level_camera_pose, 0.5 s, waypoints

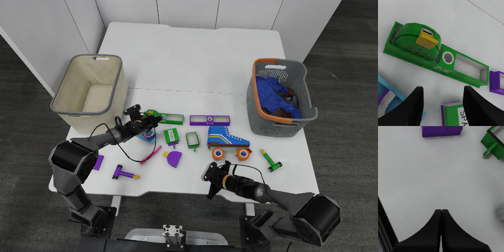R 107 899 281, -43 81 41, 53 -15 84, 0. L -151 867 528, 26 73 64, 88 -45 15, 40. Camera 973, 2 86 51, 100 -2 0
R527725320457581541553485584000 L462717382526573564588455515040

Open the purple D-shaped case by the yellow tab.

R527725320457581541552485584000 L470720362540590519555459573040
